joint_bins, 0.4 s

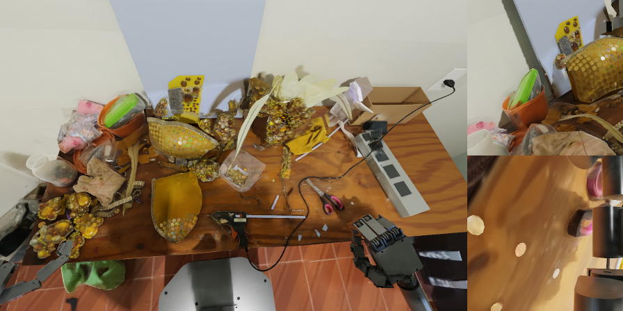R joints -119 42 -144 79 32 95 145, 329 -421 40, 56 22 -80, -82 5 -57, 0, tips -62 -85 118, -59 -91 115, -33 -101 107, -6 -90 65. L joints -83 -46 -129 91 -113 -126 -12, 364 430 177, 94 0 -35, -1 -100 -2, 129, tips -62 47 147, -95 192 126, -73 218 119, -11 105 32. Camera 304 17 674, 43 -12 -90, -9 -99 9

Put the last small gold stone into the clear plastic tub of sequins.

124 129 130 116 126 141 133 35 129 133 135 126 123 133 125 118 139 128 128 128 128 128 128 128 128 128 128 255 128 128 128 128 128 128 128 128 128 128 128 128
